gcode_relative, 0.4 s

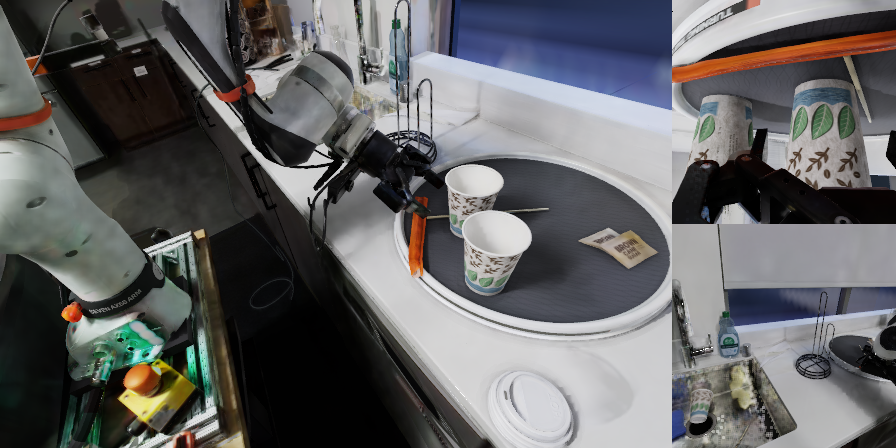R 561 -113 272, 49 -66 -57, 79 61 -2, 84. Camera 264 -495 676, 19 71 -67, 90 -40 -16

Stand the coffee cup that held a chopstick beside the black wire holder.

G91 G1 X12.5 Y-16.1 Z-1.9 A0.0 B0.0 C0.0 S84.0
